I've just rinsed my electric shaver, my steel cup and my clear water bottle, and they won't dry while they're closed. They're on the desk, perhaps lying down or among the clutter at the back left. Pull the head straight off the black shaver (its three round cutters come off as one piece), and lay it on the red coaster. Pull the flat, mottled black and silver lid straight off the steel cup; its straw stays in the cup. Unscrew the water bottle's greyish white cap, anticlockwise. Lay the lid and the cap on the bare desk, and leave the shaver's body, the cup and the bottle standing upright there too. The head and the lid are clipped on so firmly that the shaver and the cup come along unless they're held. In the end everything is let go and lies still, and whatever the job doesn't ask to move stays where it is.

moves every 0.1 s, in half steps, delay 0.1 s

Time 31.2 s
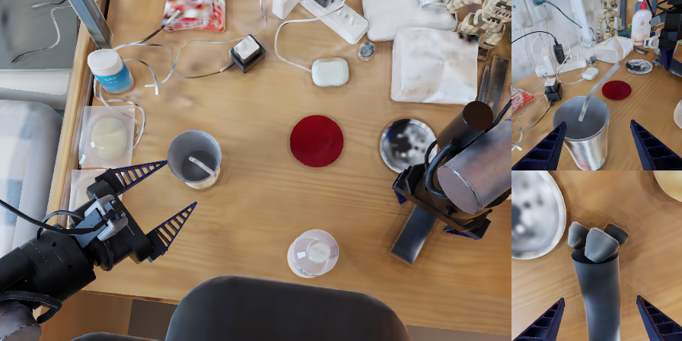C581 R563776278496600495585500447075e601694232 L474745287578524558559507419068e378684216

R497512497
R498510498
R500510498
R500510498
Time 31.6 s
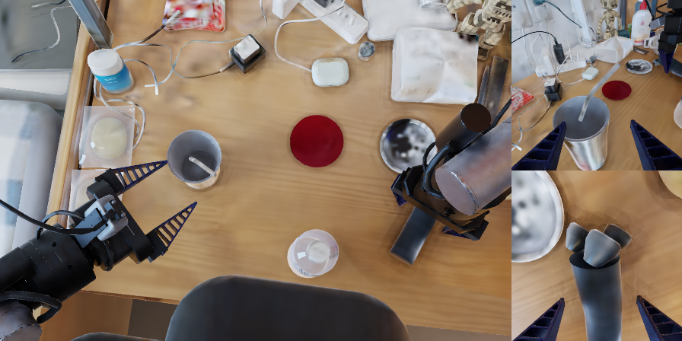C581 R563778278496600495585500447075e600694232 L474745287578524558559507419068e378684216

R497510497
R498508498
R498506498
hold
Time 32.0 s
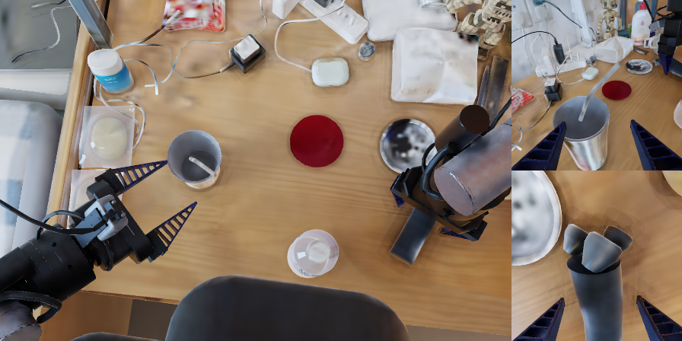C581 R563780278496600495585500447075e600695232 L474745287578524558559507419068e378684216

hold
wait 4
R500500500500500500460
R500498500500500500460
R500498500500500500460
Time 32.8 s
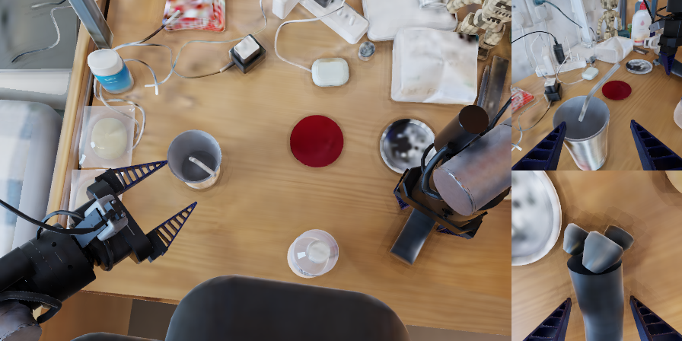C581 R563780278496600495585500447042e600695232 L474745287578524558559507419068e378684216

R500498500500500500460
R500498500500500500461
R500498500500500500461
R500490500500500500461
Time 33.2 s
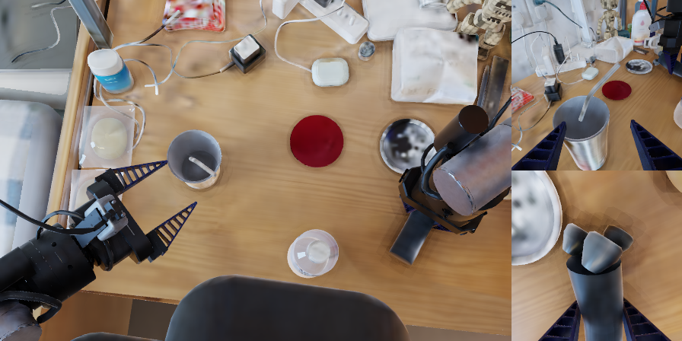C581 R563780278496600495585500447040e600695232 L474745287578524558559507419068e378684216

R500484500
R500480502
R501476504
R501474504
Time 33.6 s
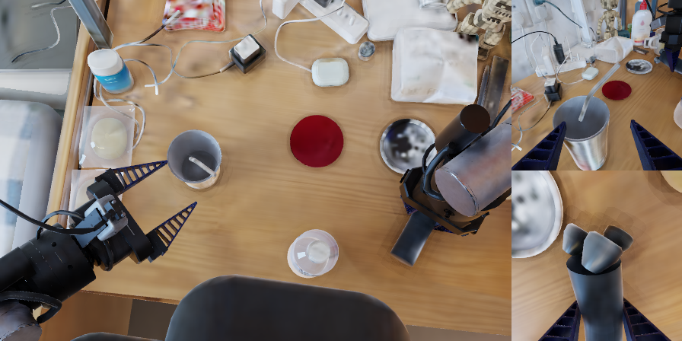C581 R563776277496600494585500447040e601694232 L474745287578524558559507419068e378684216

R501472504
R501482504
R501494506
hold
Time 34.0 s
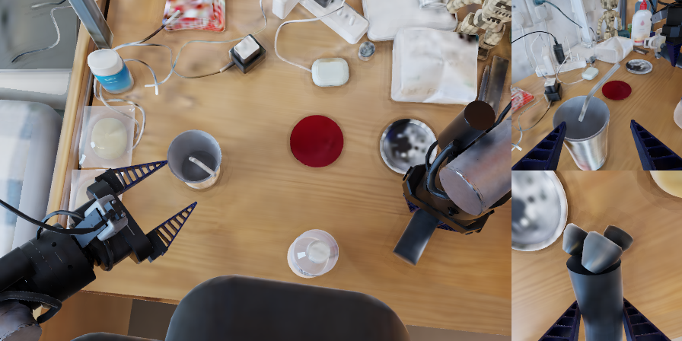C581 R563773277496600494585500447040e602692231 L474745287578524558559507419068e378684216

hold
R495496507509494502490 L506492499498506502500
R490492510519490504490 L514482499499510506500
R493494504513494503490 L511484502501506504500
R490496502513494505490 L511482502498508502500
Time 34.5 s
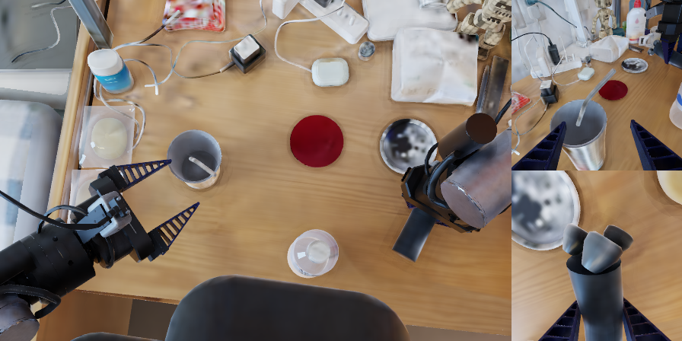C581 R562772279495600502587505451040e603692229 L476744287579526555555508417068e377682218

R490494508520490506490 L512482499497512507500
R489492505520490506490 L516476500499512506500
R488490509522490505490 L518476500499510506500
R490490508522488505490 L519476502499512506500
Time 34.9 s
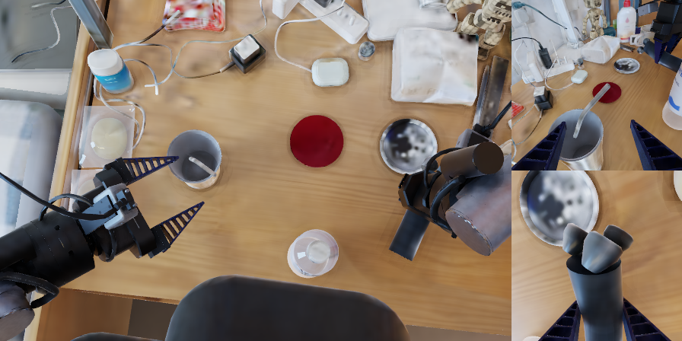C581 R560771281490598517590517459040e606690222 L479739287582531548548508413068e375678222

R489492505520490506490 L517476502499512506500
R489492507522492505490 L516478500498512509500
R489490507524490505490 L519476502497512507500
R489490505522490505490 L519476504499510506500
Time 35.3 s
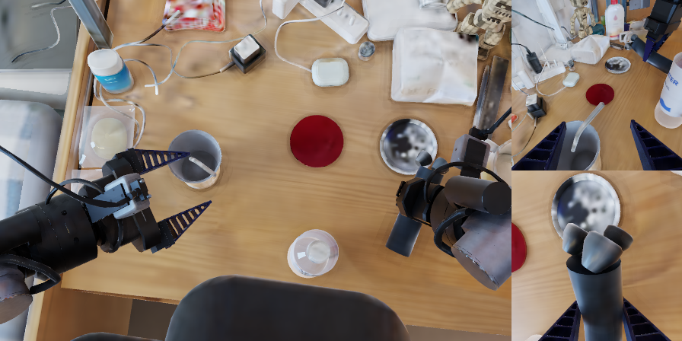C581 R558769283485594530591525468040e609689215 L482735287584536541541509409068e374676227

R489490505520490506490 L521482502498510509500
R491488506522490505490 L523480503497510507500
R493488506521492503490 L521480503499510506500
R491488504521492502490 L521484503498510509500
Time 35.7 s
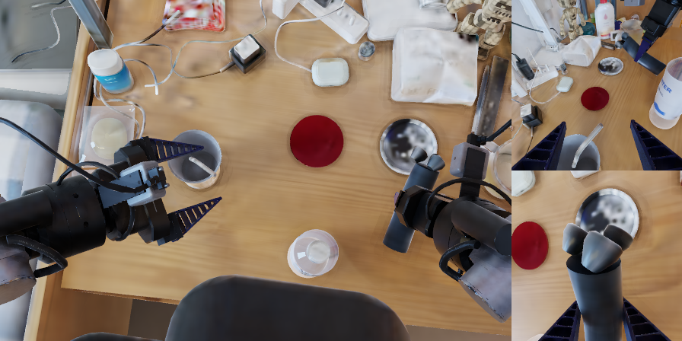C581 R555766284479587545592533480040e611686206 L487731288584542533532510406068e375674234

R489486505523490503490 L523484503496510509500
R490488502521490503490 L523484503498510509500
R494490501521492502490 L524488505498510509500
R493486504523490501490 L528488504496508509500
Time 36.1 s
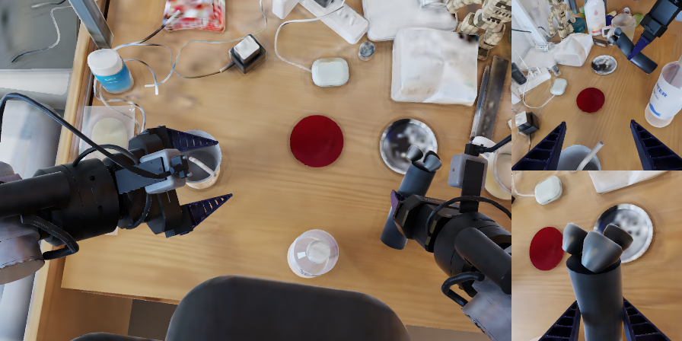C581 R554764286474578557593537493040e611685199 L491728289583549526525509404068e377674241

R490486502523490501490 L526490507496508509500
R491486504522492499490 L528490506496508509500
R491488504521492502490 L526494508496506509500
R491488504521492502490 L528494508496506509500
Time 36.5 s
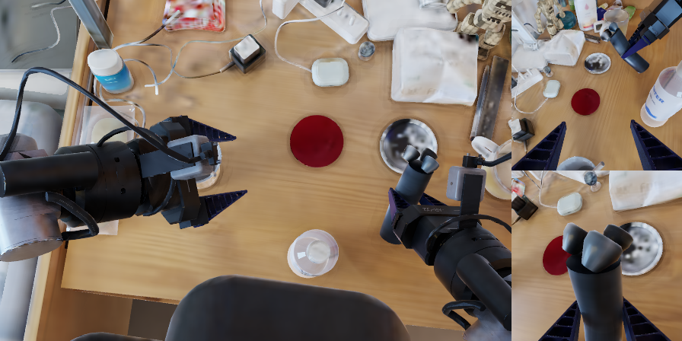C581 R551761287469567567593537506040e609685192 L497727290580556520519507402068e381677249

R498494502512496499490 L517498504497504507500
R494494501512496499490 L519498504497504505500
R493490506520492498490 L523502503494504510500
R493492504520492500490 L528500506496504509500
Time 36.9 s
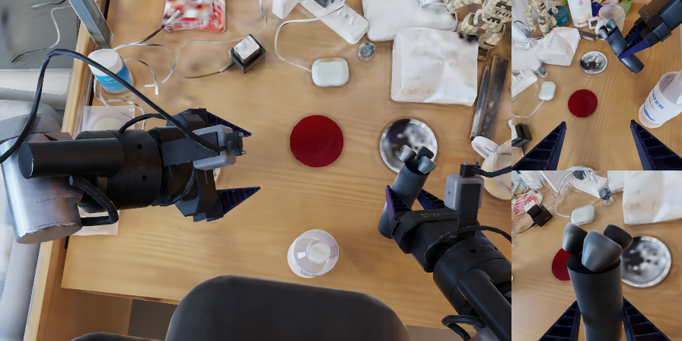C581 R551759288467560573593535513040e608686188 L500727291578561516517505402068e385679255

R497494503512496499490 L522500505497502507500
R495496503512496499490 L521502503497502507500
R491492506518492498490 L526504505496504509500
R491494504520494498490 L528504506496504511500
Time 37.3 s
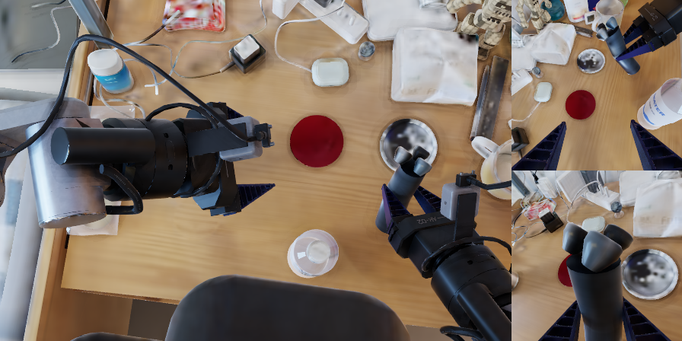C581 R549758289464552578592532522040e605688184 L505727291574566513514503401068e391682262

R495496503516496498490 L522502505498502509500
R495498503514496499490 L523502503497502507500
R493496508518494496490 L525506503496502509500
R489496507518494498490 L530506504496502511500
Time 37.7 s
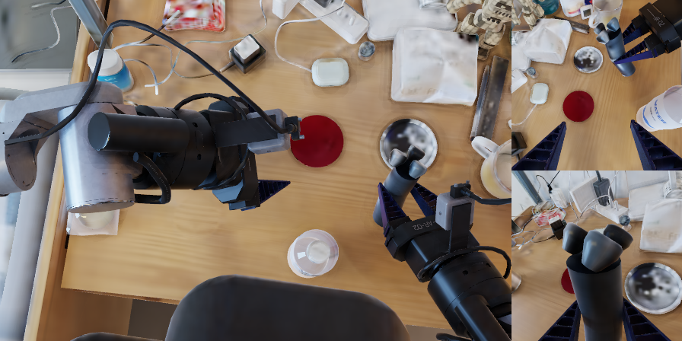C581 R547757290461542582592527530040e601691180 L510727292570571510513502401068e399683269

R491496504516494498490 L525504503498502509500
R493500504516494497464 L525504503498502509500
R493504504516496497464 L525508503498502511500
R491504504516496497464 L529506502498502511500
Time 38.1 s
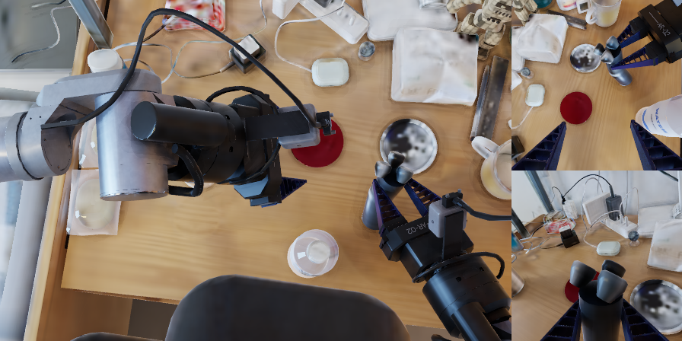C581 R545755291458532585590521537038e597695179 L515728293565576508511500401068e408683275

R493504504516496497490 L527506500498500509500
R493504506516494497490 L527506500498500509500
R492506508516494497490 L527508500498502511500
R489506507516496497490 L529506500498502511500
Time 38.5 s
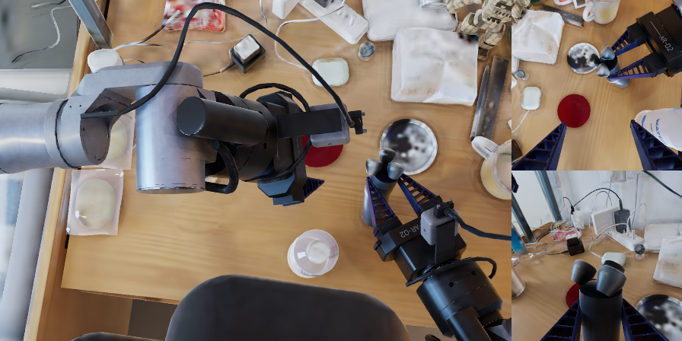C581 R543755292455522586589514543038e593699178 L521729293559580506511500401068e417682280

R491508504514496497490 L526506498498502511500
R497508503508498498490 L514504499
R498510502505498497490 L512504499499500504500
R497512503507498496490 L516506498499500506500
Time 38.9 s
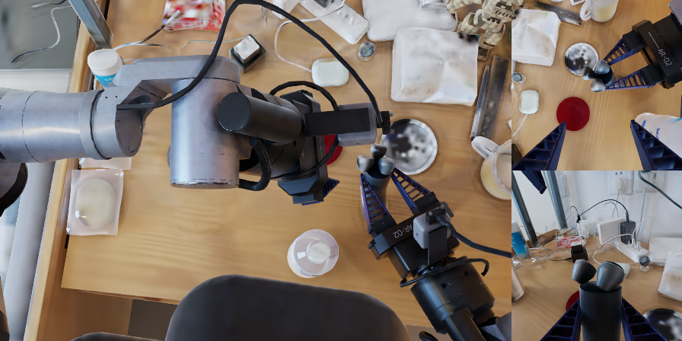C581 R540755294452513587588508547038e589704179 L525730293554584505510499400068e426681284

R497514503507498496490 L520506498500502508500
R498516502507498496490 L518506498500500508500
R498516500505498497490 L516504498
R500518500503498495490 L514504499499502504500
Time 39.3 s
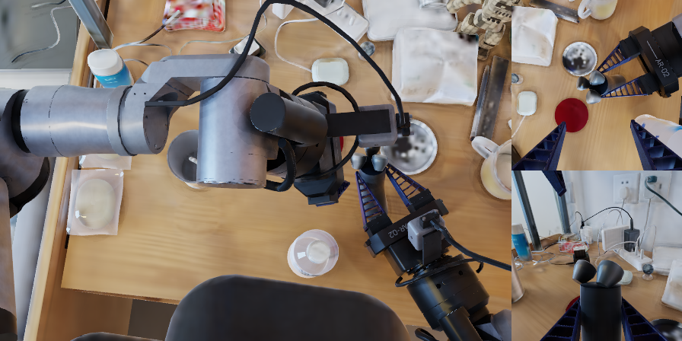C581 R539755295450507586587504550038e586706180 L529730292551586504510499400068e432680285

R502518500503500495490 L510506500
R504520499 L510504498499500504500
R503522497500500498490 L510504498499500506500
R505524497 L510502498
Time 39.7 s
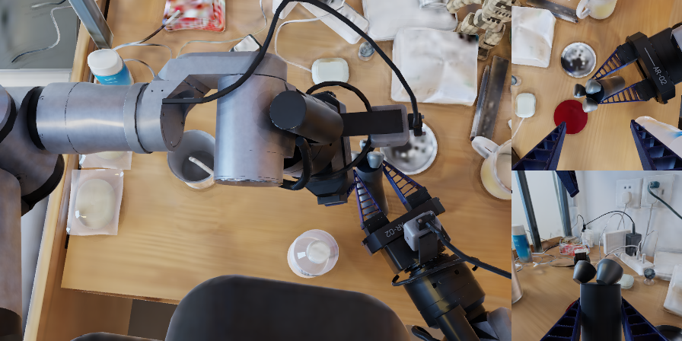C581 R538755295450504586586502550038e585708182 L531731292548588504509499400068e435679286

R505526497497500497490 L508504498501500504500
R505528495 L508504498
R505530495497500495490 L510504498501502504500
R505532493497500495490 L508504498
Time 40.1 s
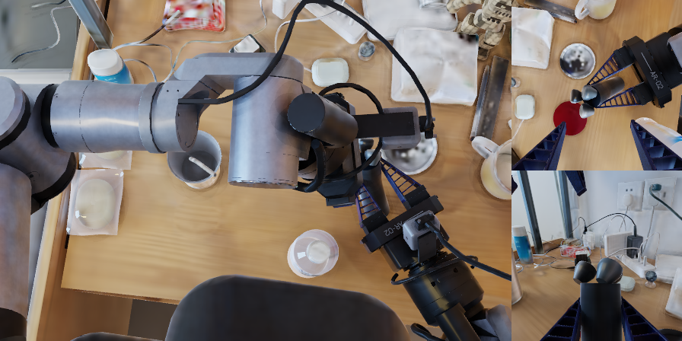C581 R537755296449502586586501551038e584709183 L533731292546589504509500400068e439678286

R507532492497502495490 L508504498499500504500
R507532492 L508504498
R505528493497500497490 L510502498501500504500
R501522496 L508504498
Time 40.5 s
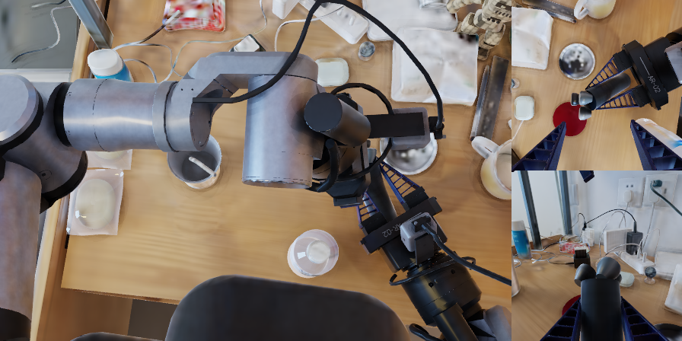C581 R538759295449503586586499551038e583710184 L535731292544590504509500400068e443677286

R500516498 L508504498501502504500
R500512498500500500490 L506504499
R500510498 L504502499
R500508498
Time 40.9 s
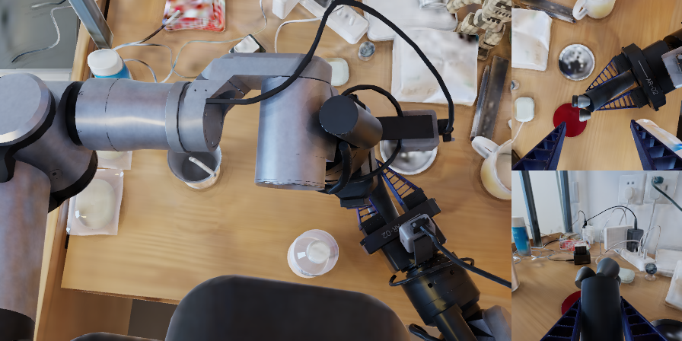C581 R538761295449503586586499551038e582710184 L536731292542591504508500400068e445677287

R502506498
R500506498
R500506498
R500504498
hold
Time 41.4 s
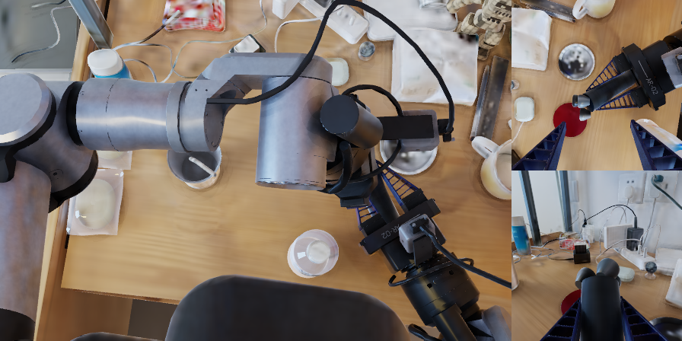C581 R538761295449503586586499551038e582711185 L536732292542591504508500400068e444676287

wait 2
L484488502498494500500e488494503
L441456509495480503500e455476508
L393420518495466505500e419454512
L368408513499462506500e401442506
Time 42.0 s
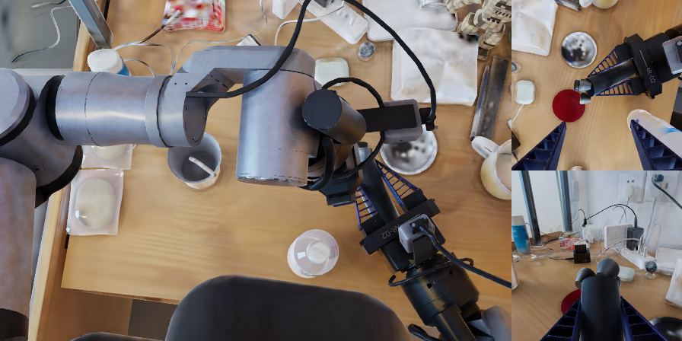C581 R538761295449503586586499551038e582711185 L527726292539592505519497402068e439673287

L374420503504468507500e409446498
L414448501506480507500e441462495
L467478499505492503500e477484497
L496494499
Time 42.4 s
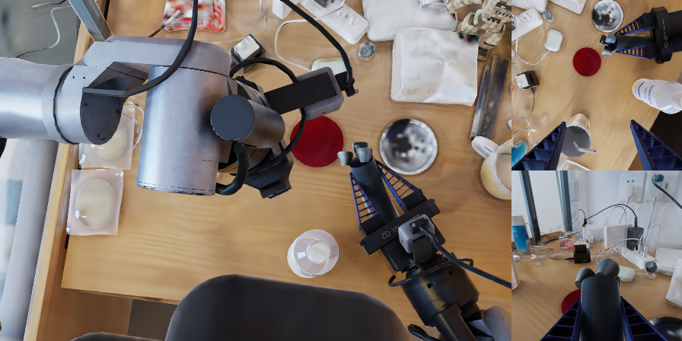C581 R538761295449503586586499551038e582711185 L505713293532594514539500408068e423664288

hold
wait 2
R493508508492496493490
R487514515483492489490
R485508518485492489490
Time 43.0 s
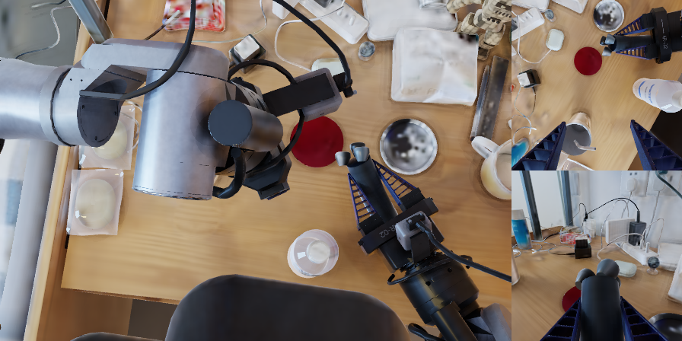C581 R537764296448510585585499553038e584710186 L505713293532594514539500408068e423664288

R484504518488492490490
R484502518488494492490
R486502520490494492490
R487500515492494493490
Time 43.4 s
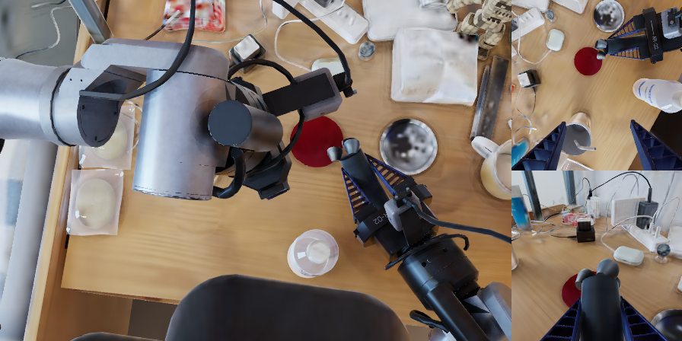C581 R535767298446524580583499556038e591707191 L505713293532594514539500408068e423664288

R489500515492496493490
R489500515493496495490
R489498515493496495490
R490500512493498495490
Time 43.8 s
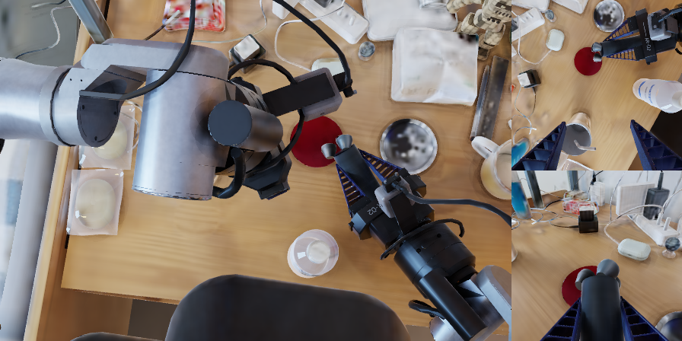C581 R533770300445534577581499559038e595704197 L505712293532594514539500408068e423664288

R490498510495498497490
R492498510495498497490
R494496511
R492494510498498498490
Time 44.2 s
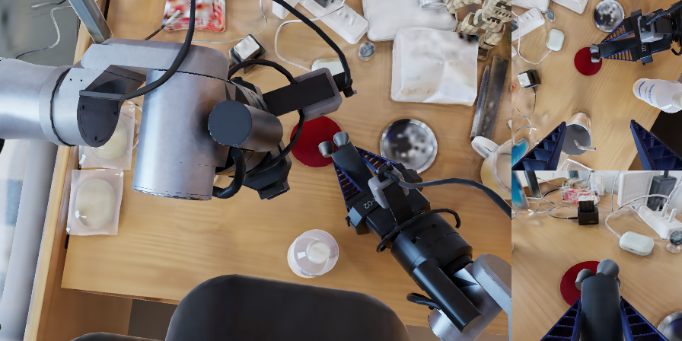C581 R532771301445538575580499559038e598703201 L505712293532594514539500408068e423664288

R494498510497498497490
R494498510497496497490
R494500510496498499490
R494498511498498498490
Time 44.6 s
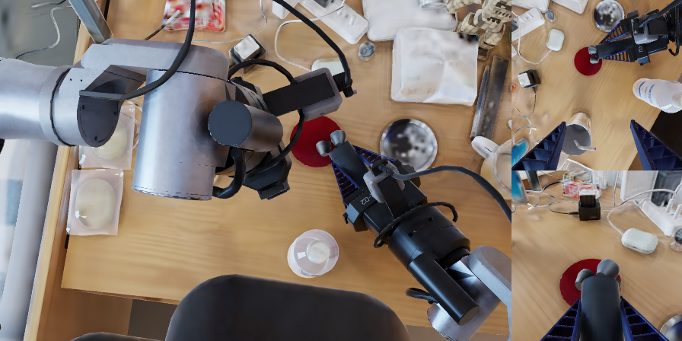C581 R532773302446543572580499560038e600701205 L505712293532594514539500408068e423664288

R492498510497498497490
R494500510495498497490
R492498510496498499490
R494498510497498497490
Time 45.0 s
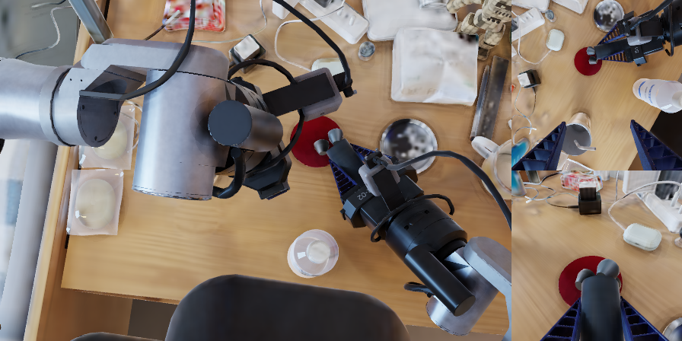C581 R531774303446547570579499561038e601700209 L505712293532594514539500408068e423664288

R495496507
R497494507
R497494507
R497494507
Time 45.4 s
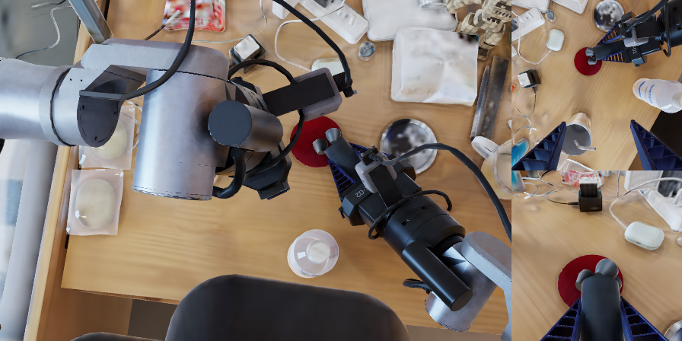C581 R531774303447549569579499562038e601700211 L505712293532594514539500408068e423664288

R497492507
R497492507
R497494505
R498496502
R498496502
hold
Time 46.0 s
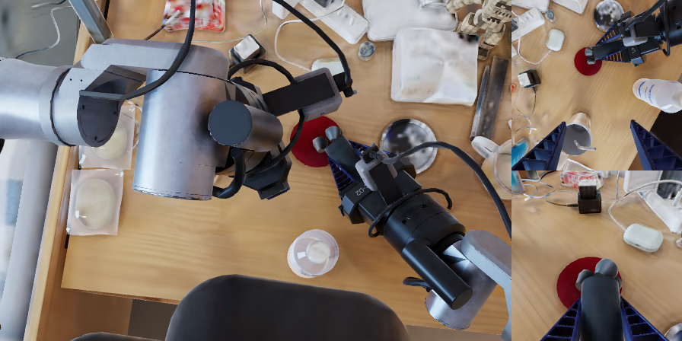C581 R531774304446548569579499562038e601700211 L505712293532594514539500408068e423664288

hold
hold
hold
R500500500498500500530
R500498500498500500530
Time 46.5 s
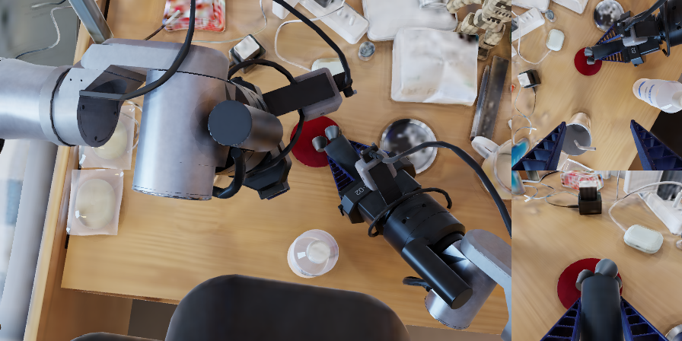C581 R530774304446548569579499562040e601699212 L505712293532594514539500408068e423664288

R502500500500500498524
R502504498500500498506
R502502498
hold
